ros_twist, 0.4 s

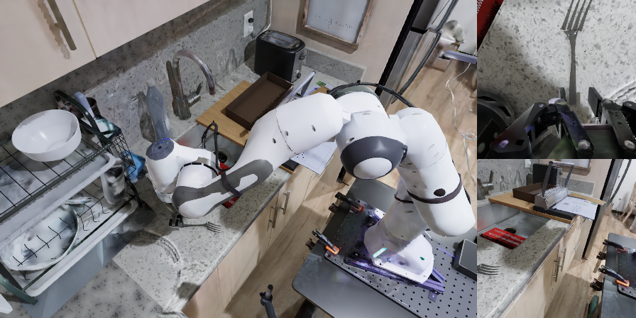R 583 385 205, -1 0 -100, -56 83 1, 35. Camera 157 654 1074, 38 -52 -77, -81 -59 0

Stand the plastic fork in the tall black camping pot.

twist: {linear: {x: -0.001, y: 0.001, z: -0.062}, angular: {x: 0.00, y: 0.00, z: 0.02}}
gripper: {position: 0.034}
